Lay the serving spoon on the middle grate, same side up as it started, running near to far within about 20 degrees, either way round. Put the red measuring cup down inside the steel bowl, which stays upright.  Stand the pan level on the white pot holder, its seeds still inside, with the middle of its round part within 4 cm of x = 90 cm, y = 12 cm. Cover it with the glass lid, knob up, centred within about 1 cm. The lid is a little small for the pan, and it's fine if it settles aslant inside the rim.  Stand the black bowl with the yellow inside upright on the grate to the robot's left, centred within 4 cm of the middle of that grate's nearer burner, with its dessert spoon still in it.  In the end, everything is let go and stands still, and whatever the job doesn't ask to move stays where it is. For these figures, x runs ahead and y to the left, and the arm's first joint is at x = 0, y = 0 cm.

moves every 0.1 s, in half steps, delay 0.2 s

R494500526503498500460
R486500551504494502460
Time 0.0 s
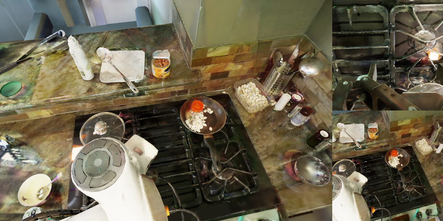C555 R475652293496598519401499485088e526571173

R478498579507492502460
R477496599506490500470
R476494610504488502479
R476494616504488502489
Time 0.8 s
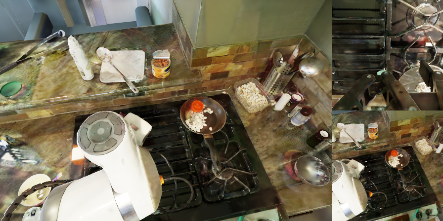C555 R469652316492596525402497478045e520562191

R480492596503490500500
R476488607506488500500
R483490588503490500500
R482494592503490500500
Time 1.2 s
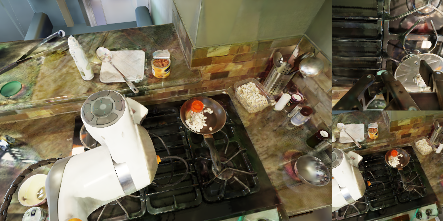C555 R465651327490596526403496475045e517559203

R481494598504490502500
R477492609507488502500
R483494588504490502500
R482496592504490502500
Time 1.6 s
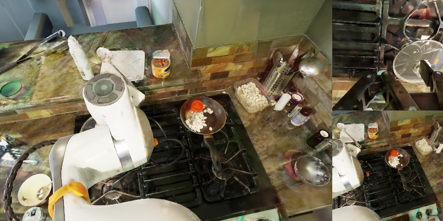C555 R462651338487595527404495472045e515558213

R480494596506490500500
R477492609507488502500
R482494589506490500500
R481496595506490500500
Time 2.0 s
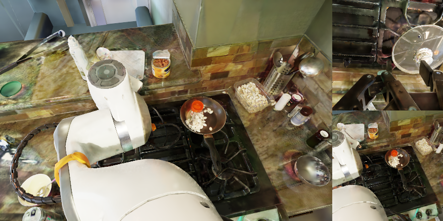C555 R460651347485595528405495469045e513558222

R480496599506490500500
R476492610507488502500
R483494591506490500500
R481496595506490500500
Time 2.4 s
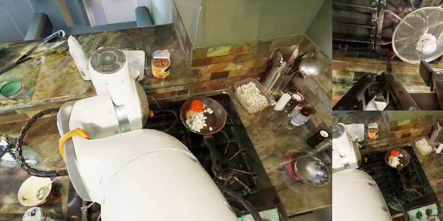C555 R457651358483594530406494466045e511560232

R480496599507488502500
R476494610508488501500
R480496591507490502500
R480498596507490502500
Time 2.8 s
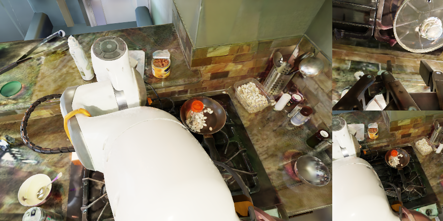C555 R454650370481593531407494463045e509562241

R478500600508488501500
R476498610510488502500
R480498591508490501500
R480500596510488502500
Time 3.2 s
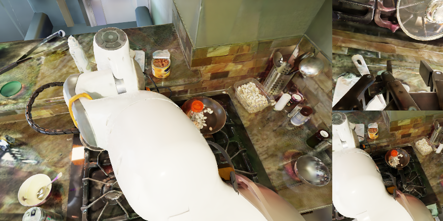C555 R451651382479592533409494459045e507567252

R478500600511488501500
R474498612513486502500
R479498592511488501500
R477502596511488501500
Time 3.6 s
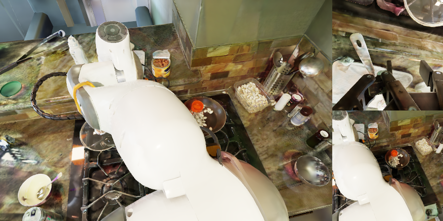C555 R448651393476590535411494455045e505572260

R475502600513488502500
R472502611515486503500
R476502592513488502500
R474504596513488502500
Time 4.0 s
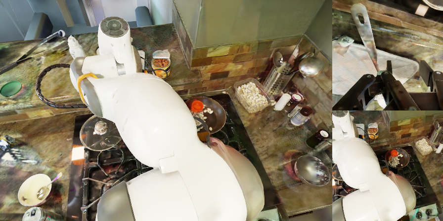C555 R445652403474589538413495451045e504578268

R471504601515486503500
R471500607517486504500
R476500589514488504500
R479502584513488502500
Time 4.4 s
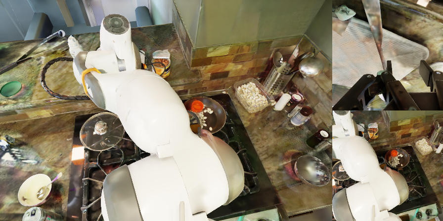C555 R442653414471586541415497447045e502586275

R481500577513488502500
R483498570510488502500
R485498563508490501500
R491498548506492500500
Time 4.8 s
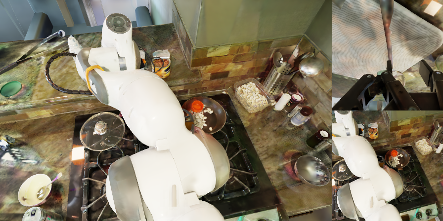C555 R439654423468583545417498444045e500594282

R493498541504492499500
R492496533503492500500
R492496531503492500500
R492496528503492500500
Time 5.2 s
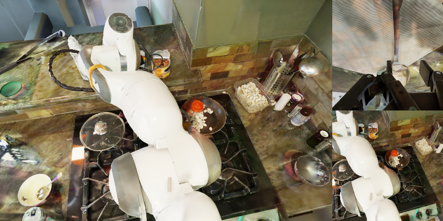C555 R438654429466582546418499442045e499601286

R492498528502492499500
R494498526502492499500
R494498521502494499500
R495498515
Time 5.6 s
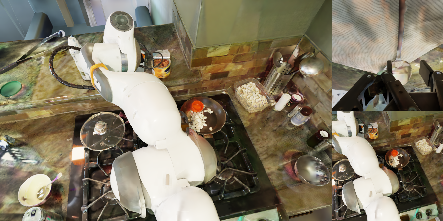C555 R437654432464581546419498441045e498607288

R495498510
R494496505502496496500
R495496504502496496500
R497494503
